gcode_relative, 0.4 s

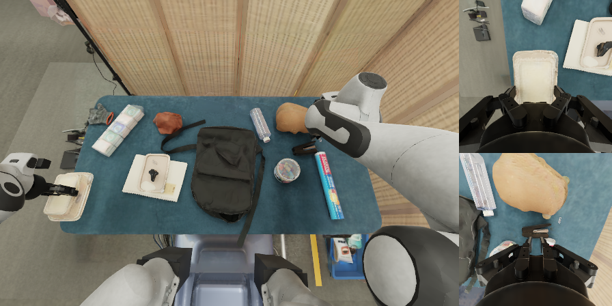R 592 -355 146, 1 -2 -100, 24 -97 2, 18. L 275 585 170, -1 3 -100, 7 -100 -3, 85. Camera 224 -11 835, 36 2 -93, 8 -100 1

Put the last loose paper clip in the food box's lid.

T1 G91 G1 X12.7 Y-60.8 Z-46.5 A0.1 B0.1 C-2.5 S18.1
